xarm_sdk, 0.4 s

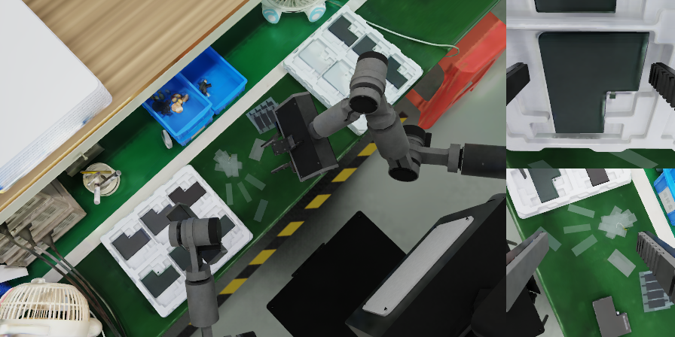R 427 -2 265, 28 38 -88, 91 -40 11, 57. L 434 213 25, -1 -16 -99, 100 -3 0, 76. Camera 268 208 1187, 18 -17 -97, -70 -72 0
right.set_servo_cartesian([427.1, -2.5, 264.8, 172.8, -27.3, 69.5])
right.set_gripper_position(522)
left.set_servo_cartesian([433.6, 213.3, 24.9, -179.8, 9.0, 88.3])
left.set_gripper_position(704)

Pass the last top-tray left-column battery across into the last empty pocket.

right.set_servo_cartesian([427.0, -2.4, 264.6, 172.9, -27.2, 69.4])
right.set_gripper_position(514)
left.set_servo_cartesian([433.9, 214.6, 46.4, -179.8, 9.1, 88.4])
left.set_gripper_position(743)
